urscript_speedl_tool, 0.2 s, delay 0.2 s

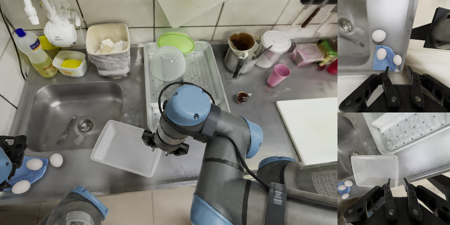R 8 598 197, -15 99 4, 95 16 -27, 40. L -455 635 118, -13 98 -17, 22 -14 -97, 56. Camera 871, 5 87 49, 100 -6 0

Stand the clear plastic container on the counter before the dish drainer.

speedl(in_tool([0.003, 0.000, 0.149, 0.00, 0.00, 0.00]), a=5) # right
rq_move(138) # right
speedl(in_tool([0.000, 0.000, 0.000, 0.00, 0.00, 0.00]), a=5) # left
rq_move(91) # left
